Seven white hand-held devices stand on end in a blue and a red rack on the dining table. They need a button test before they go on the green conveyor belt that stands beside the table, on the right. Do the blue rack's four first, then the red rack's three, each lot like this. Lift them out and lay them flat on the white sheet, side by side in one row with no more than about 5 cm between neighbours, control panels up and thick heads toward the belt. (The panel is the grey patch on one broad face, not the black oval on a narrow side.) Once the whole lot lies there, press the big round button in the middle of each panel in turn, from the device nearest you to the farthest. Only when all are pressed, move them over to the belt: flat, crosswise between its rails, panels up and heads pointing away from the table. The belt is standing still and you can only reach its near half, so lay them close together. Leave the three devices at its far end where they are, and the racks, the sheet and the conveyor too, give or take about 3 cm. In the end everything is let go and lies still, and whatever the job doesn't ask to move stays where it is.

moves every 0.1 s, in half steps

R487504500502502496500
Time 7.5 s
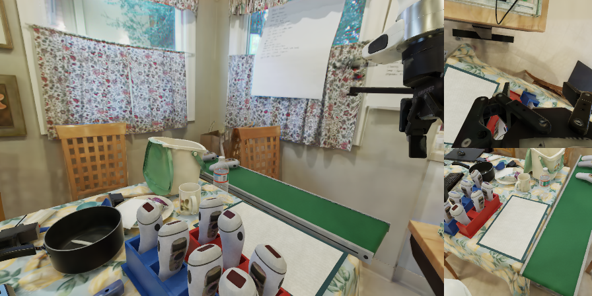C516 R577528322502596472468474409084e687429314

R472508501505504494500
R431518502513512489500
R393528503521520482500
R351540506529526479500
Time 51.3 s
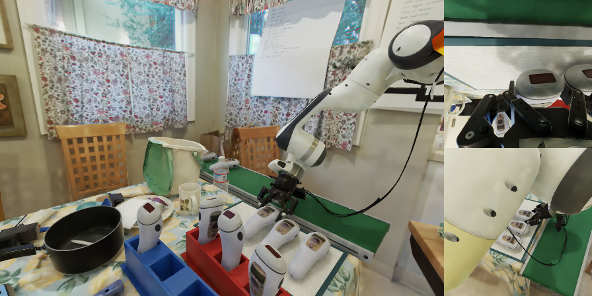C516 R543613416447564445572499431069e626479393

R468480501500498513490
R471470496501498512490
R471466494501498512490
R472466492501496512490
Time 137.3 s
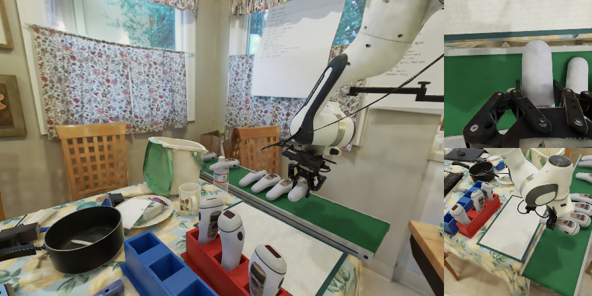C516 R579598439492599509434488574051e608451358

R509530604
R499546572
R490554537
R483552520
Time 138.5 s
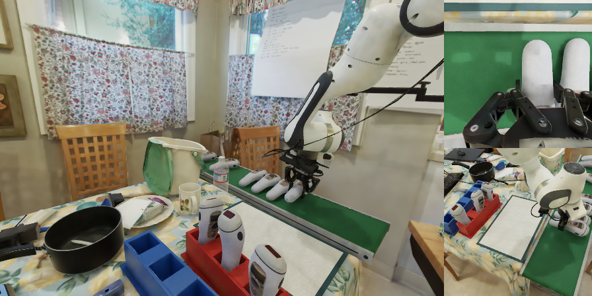C516 R580606451492599510433487573051e606460367

R496502503
hold
hold
hold
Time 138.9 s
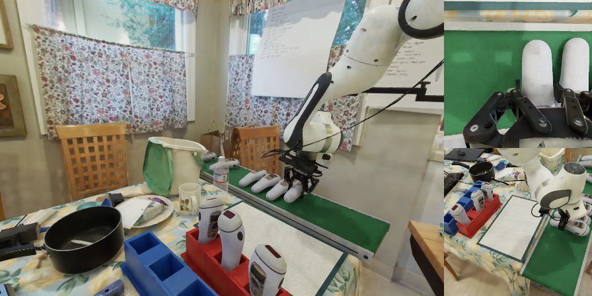C516 R580607451492599510433487573051e605461367

hold
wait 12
R502512501500502500490
R502528501
R500536500
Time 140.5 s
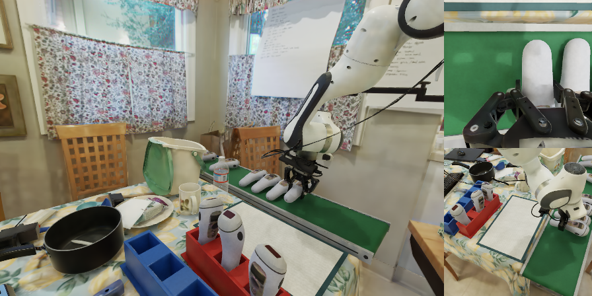C516 R580607451492599509433488573051e605461368

R499544502500504500490
R496540503
R495532506
R494524508
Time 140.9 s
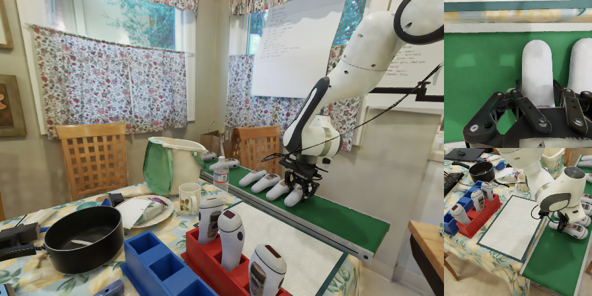C516 R580611450492599508434489574051e605463369

R493516510
R494514511
R495512509
R499510506504500500514
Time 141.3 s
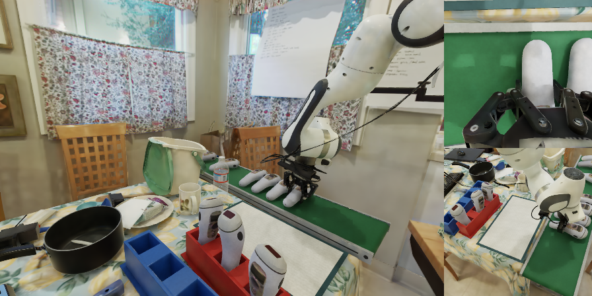C516 R580612451492599509434488574051e604464370

R501506503503500499514
R500502500502498501514
R501500498500498500508
R502500496
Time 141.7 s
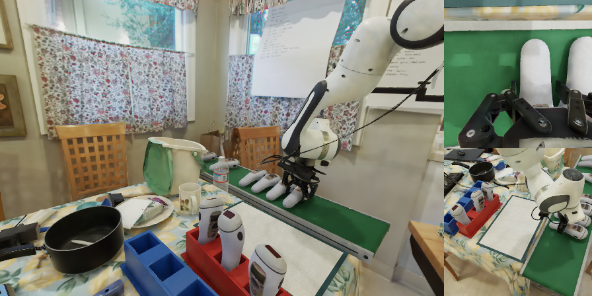C516 R579613452492599510434487574065e604465370

R503500495
R503500495
R503500495
R503500495
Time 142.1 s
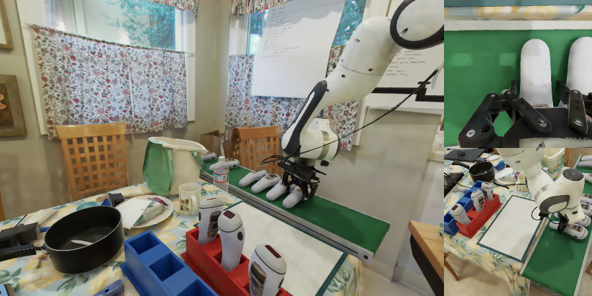C516 R579613452492599510434487574065e604465370

R503500495
R503500495
R505496491498500499511
R507492490498500499511
R508482489498500499508
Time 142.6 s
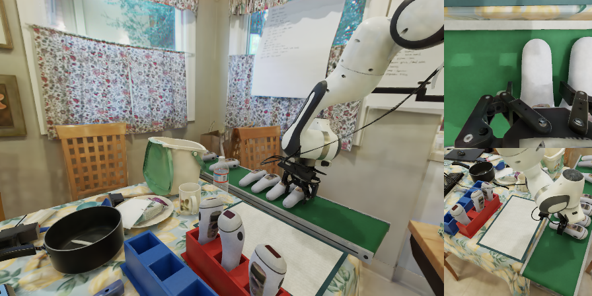C516 R580613451492599510434487574075e604465370

R508472489
R508460489
R508450489
R508426484
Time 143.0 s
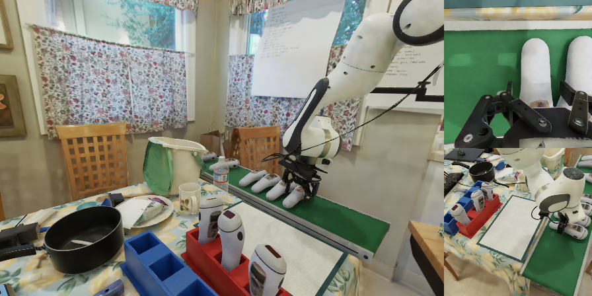C516 R580610452491599510434486574075e605463369

R511408479
R502406458495500497500
R492412437490500497500
R473428405480502494500
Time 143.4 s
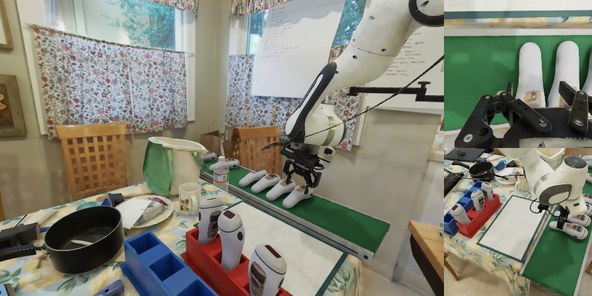C516 R578600448490599508433487574075e607455363

R459440379471504491500
R443444353464508488500
R435442340458508485500
R430438331458510481509
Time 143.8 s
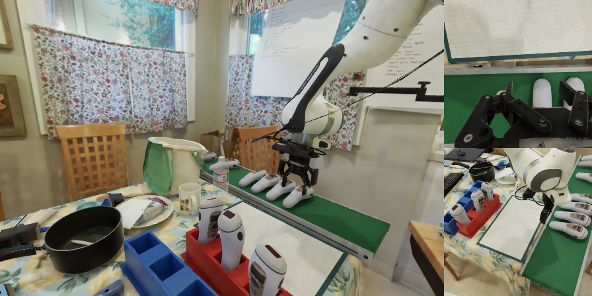C516 R567593428493599489434503575076e607449355

R430436331462510478509
R432436336468512474507
R430436340475512474500
R430438344483510471500
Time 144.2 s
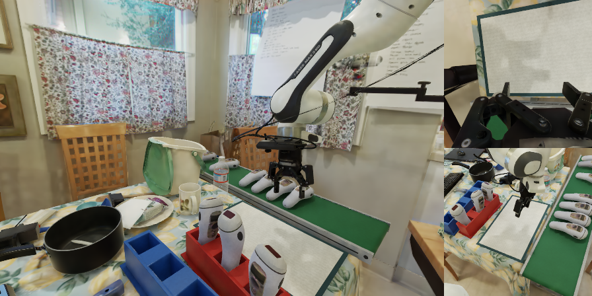C516 R554586401500596471437523574084e607445346

R429440346491510470500
R429440346501510469500
R429442346506510467500
R427442347516508465500
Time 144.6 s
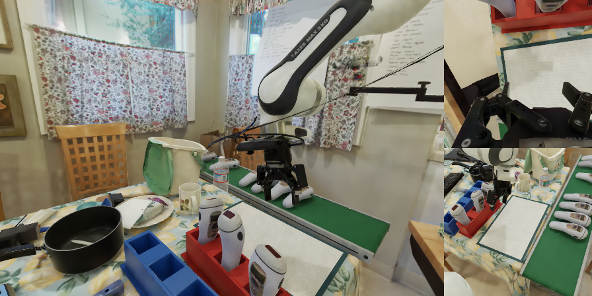C516 R541579376511594468442532575084e606442336

R426442348523508465500
R426442353532506465500
R425442355541506465500
R425444359550506465500
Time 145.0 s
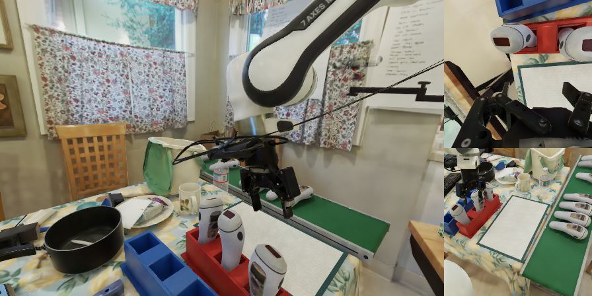C516 R529571351525595479448532579084e604442324

R420446364557506464500
R423456383569504464500
R423466401576502463500
R437492435578500466500
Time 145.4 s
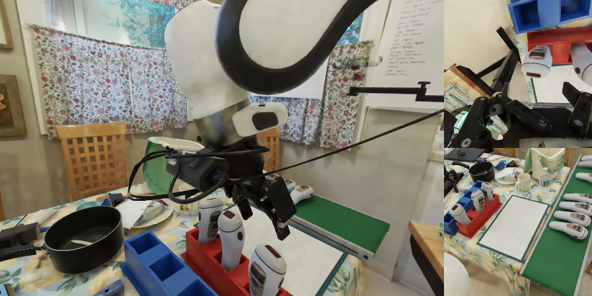C516 R521562328541591504451518585084e600447311

R447512463577500470500
R469544499566500478500
R484564526558500483500
R491560538543502491500e462584444
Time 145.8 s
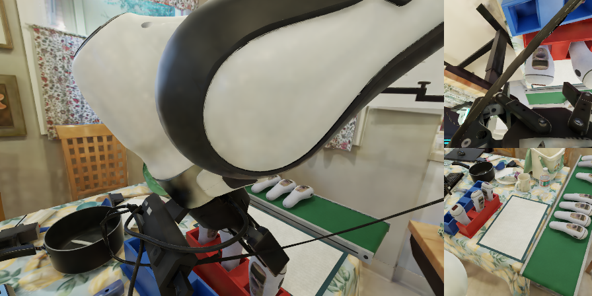C516 R518570323551582527450503587084e591460301

R496542538532502494500e478562452
R491514529523502499500
R487496511515502501500
R485486503512502504500
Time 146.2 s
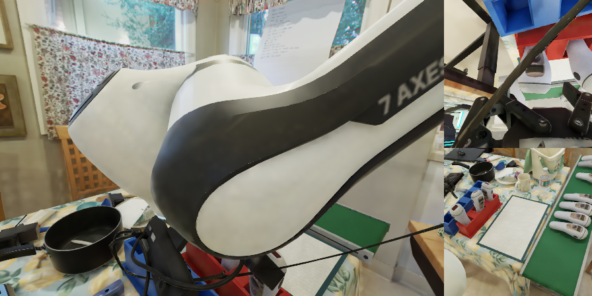C516 R519575327553578533450497586084e589466297

R487484502510502503500
R490486502510502503500
R493488501510504503500
R494490499508504502500
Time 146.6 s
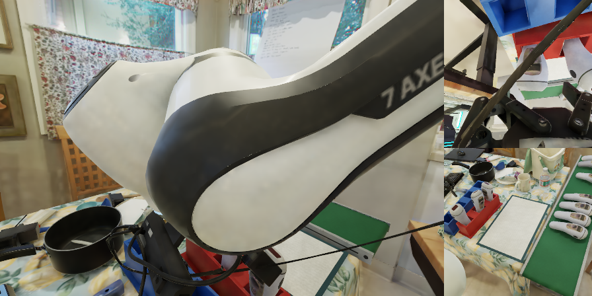C516 R518573327552578535450495586084e589466297

R496496498506502501500
hold
hold
hold
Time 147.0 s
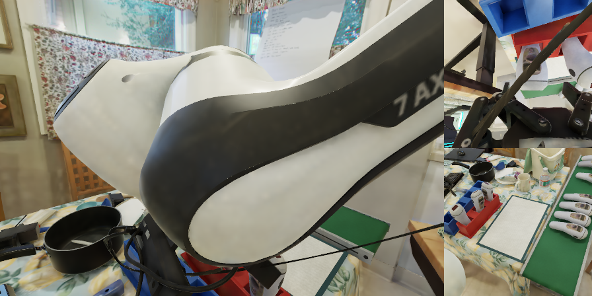C516 R517573327552577536450493587084e589467295

hold
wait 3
R507510504500502500500
R512522506500506500500
R527542514
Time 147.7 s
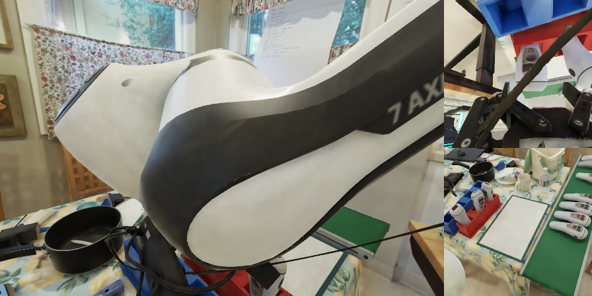C516 R518574327553577536452492587084e589467295

R540560523e503508481
R543568529e507508474
R542568531
R535554523
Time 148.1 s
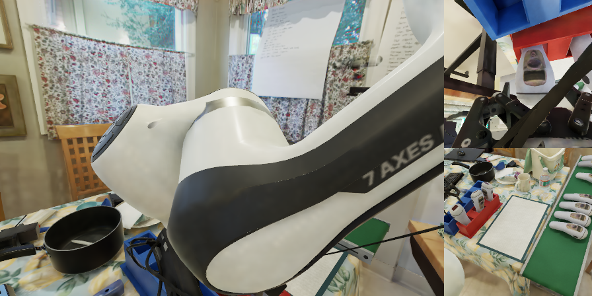C516 R523583331555576535455492589084e588469293

R529540517
R520524510496494503500
R512512506496496503500e509496482
R507506504496496503500e509496482
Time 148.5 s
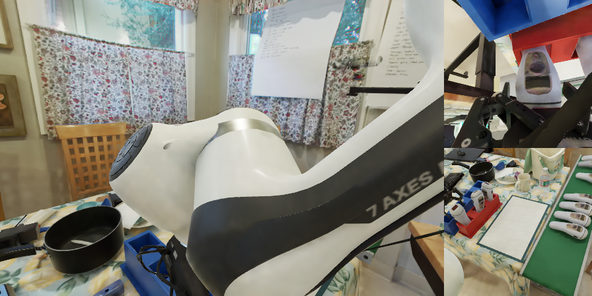C516 R526586332555576535456491589084e589470292

R505504503496494503500
R505506503497494501460
R505508503497494501460
R504508505497496501460
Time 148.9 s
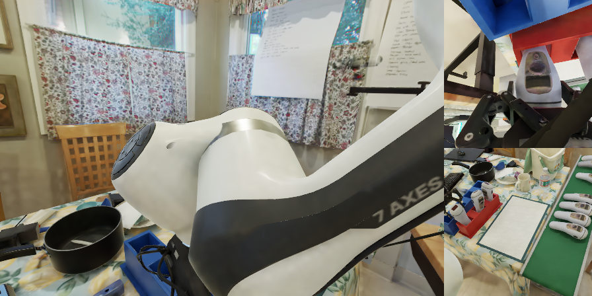C516 R526586333554577535454491588070e589470290

R503504504497496501460
R504504500497498501460
R504504500497500501460
R504504500497500501460
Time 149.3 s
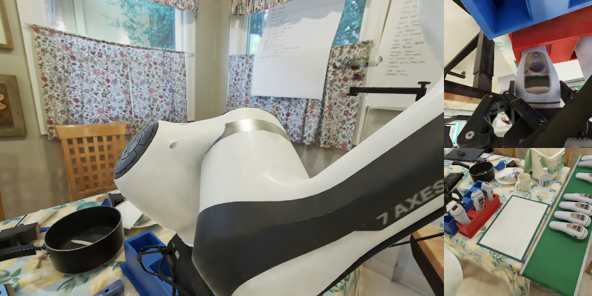C516 R526586333553577536453492588069e590470290

R504504500
R504504500
R504504500
R504504500
R503492499
R504480497
R504446497
